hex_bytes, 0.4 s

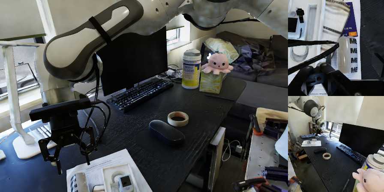R -213 387 375, 20 86 -46, -91 -1 -40, 70. Camera 483, -2 43 90, 100 5 0

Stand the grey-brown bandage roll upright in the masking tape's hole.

6CC8139F6800800800347
